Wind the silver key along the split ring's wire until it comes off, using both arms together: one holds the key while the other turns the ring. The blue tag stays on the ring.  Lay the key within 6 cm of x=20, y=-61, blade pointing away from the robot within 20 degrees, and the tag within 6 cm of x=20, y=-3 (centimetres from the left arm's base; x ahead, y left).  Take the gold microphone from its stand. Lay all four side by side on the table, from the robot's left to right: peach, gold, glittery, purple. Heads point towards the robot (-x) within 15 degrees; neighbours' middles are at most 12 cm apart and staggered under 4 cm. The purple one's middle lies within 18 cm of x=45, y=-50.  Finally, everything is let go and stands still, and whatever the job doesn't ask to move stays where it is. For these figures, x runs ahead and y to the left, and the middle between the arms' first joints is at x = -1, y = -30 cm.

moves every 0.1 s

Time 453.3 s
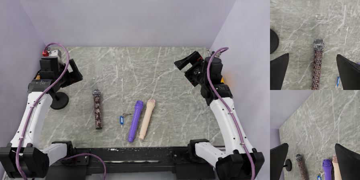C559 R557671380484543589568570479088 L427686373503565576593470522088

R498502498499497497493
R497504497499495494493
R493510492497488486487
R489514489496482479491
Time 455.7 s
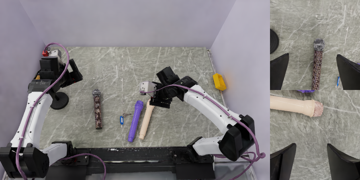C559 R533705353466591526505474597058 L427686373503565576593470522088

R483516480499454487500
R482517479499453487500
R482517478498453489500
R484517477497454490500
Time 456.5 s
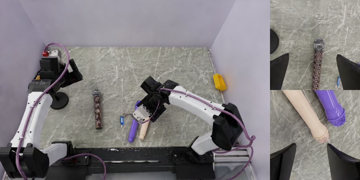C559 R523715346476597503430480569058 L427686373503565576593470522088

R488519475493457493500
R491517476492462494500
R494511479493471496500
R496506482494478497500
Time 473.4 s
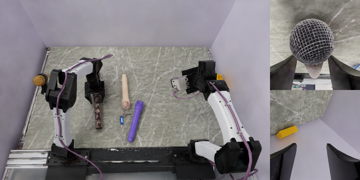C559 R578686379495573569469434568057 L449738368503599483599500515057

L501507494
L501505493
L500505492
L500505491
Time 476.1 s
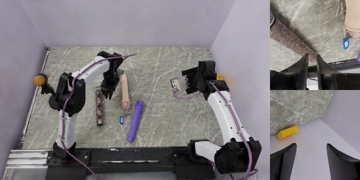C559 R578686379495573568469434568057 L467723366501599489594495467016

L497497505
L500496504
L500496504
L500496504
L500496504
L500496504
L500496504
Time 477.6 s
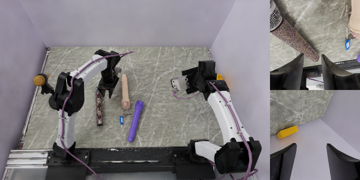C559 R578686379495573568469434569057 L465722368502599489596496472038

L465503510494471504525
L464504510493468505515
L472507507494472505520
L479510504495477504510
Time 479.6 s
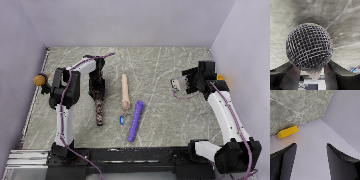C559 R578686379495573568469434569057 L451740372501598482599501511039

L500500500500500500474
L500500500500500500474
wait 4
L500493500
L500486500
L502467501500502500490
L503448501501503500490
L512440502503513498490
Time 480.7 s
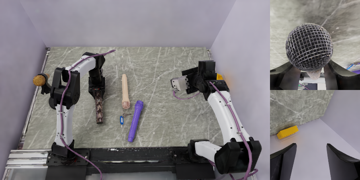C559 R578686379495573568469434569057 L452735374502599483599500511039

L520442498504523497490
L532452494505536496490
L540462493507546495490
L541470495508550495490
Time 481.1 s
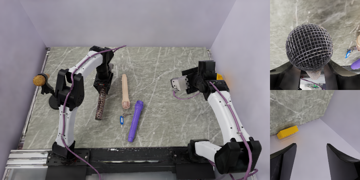C559 R578686379495573568469434569057 L462725375501599488598497482039

L538476497508549495490
L530479501507544496490
L525483503506539497490
L526487503506540498490
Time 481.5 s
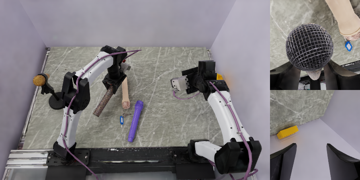C559 R578686379495573568469434569057 L473720375503600496583495444039

L530491503507543499490
L540493503508552499490
L549492504511559499490
L554492507513564499490
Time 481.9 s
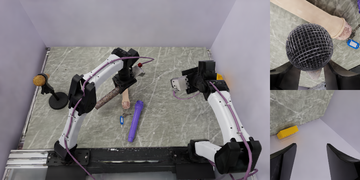C559 R578686379495573568469434569057 L484718375504600502549500413039

L556493509514567499490
L556495512515567498490
L557496516516566498490
L552497516516561498490
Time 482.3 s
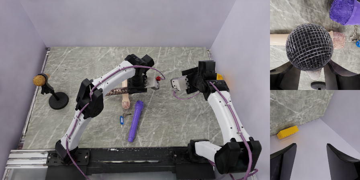C559 R578686379495573568469434569057 L500719375509599508491508401039

L551497516516556498490
L544496514514548497490
L540496513513541497490
L540496513513540498490
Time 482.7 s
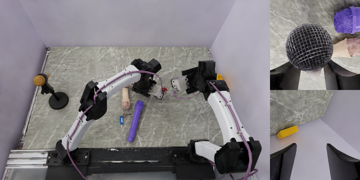C559 R578686379495573568469434569057 L510720378514598512451518415039

L543496511514541498490
L552498510516547498490
L559498510519553498490
L559499510520553499490
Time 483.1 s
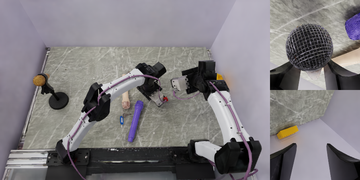C559 R578686379495573568469434569057 L520723379519597515421525443039

L558499511520551498490
L547509510517540498490
L538518509515531497490
L527525507511521497490
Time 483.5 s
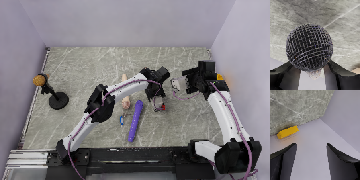C559 R578686379495573568469434569057 L530728381525595518407529476039

L520529504507514498490
L519520504506509496490
L518514504506507495490
L515510502505505496490
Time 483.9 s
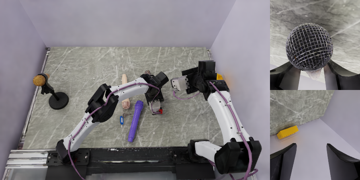C559 R578686379495573568469434569057 L531737382525595519406529483039

L514507502504505496490
L514501502504504496490
L513501500503504497490
L511500499502504498490
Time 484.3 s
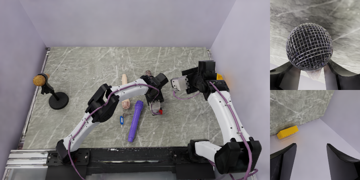C559 R578686379495573568469434569057 L532738383527594520406531484039

L511500499502504498490
L510499499502504499516
L510499498502504499516
L510499498502504499514
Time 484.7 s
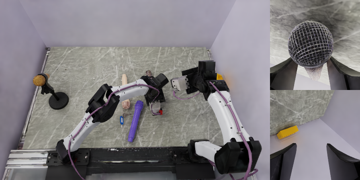C559 R578686379495573568469434569057 L533739383527594520406531485052

L508498499501503499500
L505497500
L502497502
L500497502
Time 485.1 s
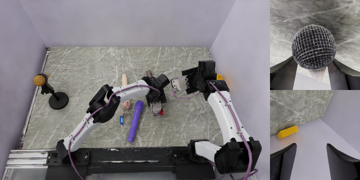C559 R578686379495573568469434569057 L535739382529593521406532488053

L499498501
hold
L498500500
L498501500
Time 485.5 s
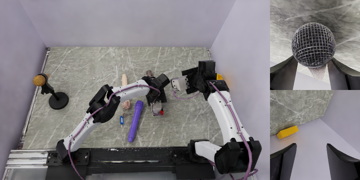C559 R578686379495573568469434569057 L535738382529593521406532488053

L498501500
L497502499
L497502499
L498501499
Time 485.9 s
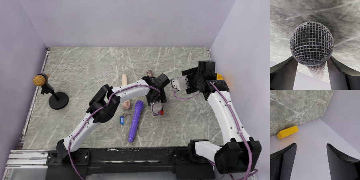C559 R578686379495573568469434569057 L535738382529593521406532488053

L498501499
hold
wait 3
L500494500
L500487500
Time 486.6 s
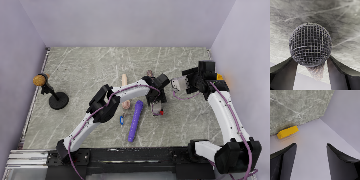C559 R578686379495573568469434569057 L535738382529594520406531488053

L499466500501499499500
L499447500
L486435494501491497500
L472426488501484496500
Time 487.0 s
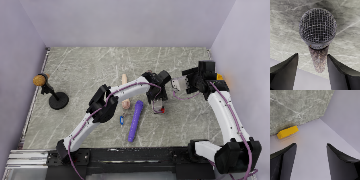C559 R578686379495573568469434569057 L534730381528594520406531486053

L452424479500473493509
L438422475501465492509
L431427473502460490511
L431431474503457488505
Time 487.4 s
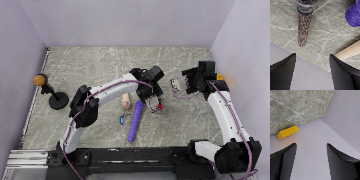C559 R578686379495573568469434569057 L517709373528592527416537460064

R496502497499498500500 L435442475502458488508
R491504495497497500500 L439448476502460489506
R479511488494492499500 L447457480502465490505
R467517482490487499500 L451464481502469491500
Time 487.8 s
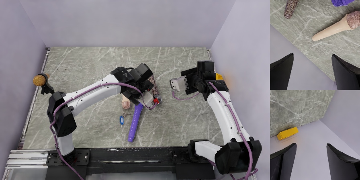C559 R575687378493574567467435568057 L501694366527589536439545435071

R452526472485481497500 L451467481502470491500
R444533464481477496500 L450466481502470489500
R437539458478474493500 L440459479503465485500
R436544455476473491500 L430454478504460482500
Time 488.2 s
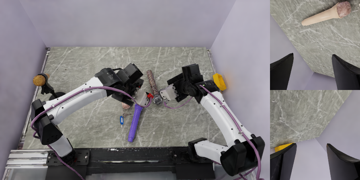C559 R556693370481582554448445566057 L488684359526586543462550422071

R437548454475473488500 L421453477505454478500
R439548455475475486500 L415455479505449476500
R441543456477476485500 L415464482505446474500
R442537459480476484500 L416471484505445474500
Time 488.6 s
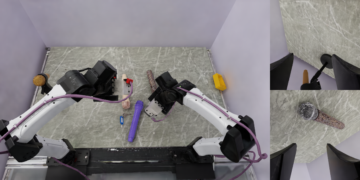C559 R537706359479593529426466558057 L468670353525579556506557418071

R443531462483477484500 L419479488505444473500
R446529463485478484500 L421483490506444472500
R454527467487480484500 L424487493507445471500
R461524470489483485500 L427490495508446471500
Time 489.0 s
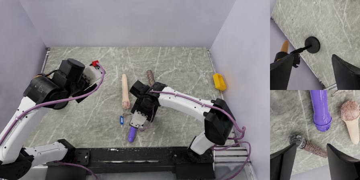C559 R515715349487599511409484539057 L444664350511571569560551438071

R472519474491486486500 L433494498509449471500
R478515478492488488500 L440497501509452471500
R488510483493491490500 L452499505509460474500
R495507486494493491500 L461498509511466476500
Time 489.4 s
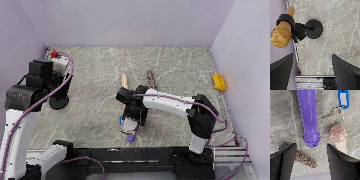C559 R505721343495600504404494528057 L420663347488567573593534484071

R501504489495495493500 L472497512511474481500
R504503490496496494500 L479497512512480484500
R506502492496497495500 L479495513514481486500
R506502492497497495500 L475496513516479487500
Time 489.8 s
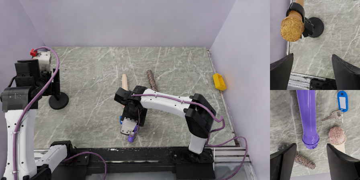C559 R504721343497600503404496526057 L410665348479567571598517514071

R506502493497497495500 L472494513516478489500
R506502493497497495500 L473493514517479491500
R505502494497498495500 L480491514516485494500
R503502495498499497500 L484491513514488496500
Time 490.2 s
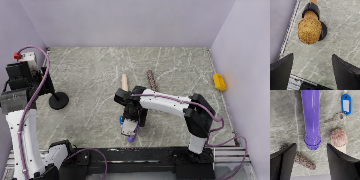C559 R505721342499600501403499524057 L403666349471564571594507533071

R502501497 L491489512512493498500
R501500498 L494489511510496499500
L496491509508497500500
L496492508507498501500
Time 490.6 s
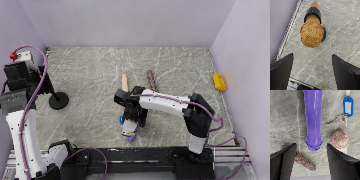C559 R505722341501600500403501524057 L401666350469561573593503537071

L496492507507498501500
L496492507506498501500
L496492506506498501500
L497493505505498501500
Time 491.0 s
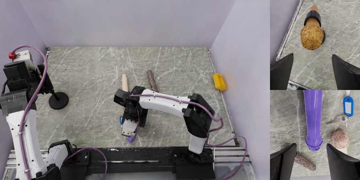C559 R505722341501600500403501524057 L401665351468559574593502538071

L498496503503499501500
L498498501
hold
hold
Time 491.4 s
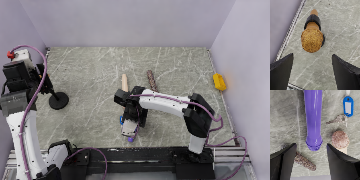C559 R505722341501600500403501524057 L401663352468556576592501539071

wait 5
R499506500
R499512501
R499528501
R500542501
R499547501
